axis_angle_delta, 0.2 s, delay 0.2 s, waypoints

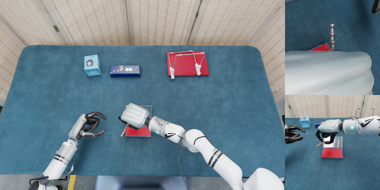R 398 49 87, -31 38 -87, 47 86 21, 9, tips -12 99 105, -33 115 132, -34 87 88, -48 86 75, -63 84 62. L 383 142 148, 6 -100 7, 100 6 2, 42, tips 9 99 117, 29 134 138, 35 91 91, 42 91 65, 60 93 55. Camera 216 -22 867, 38 1 -92, 0 -100 -1

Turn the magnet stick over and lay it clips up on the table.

right position: -0.5 0.3 0.3; rotation: 0.62 0.55 -0.56 17.6; gripper: 0.0; thumb: 0.0 0.0 0.0; index: 0.0 0.0 0.0
left position: 0.0 0.0 0.0; rotation: 0.96 -0.22 -0.19 0.3; gripper: 4.0; thumb: 0.0 -0.1 0.1
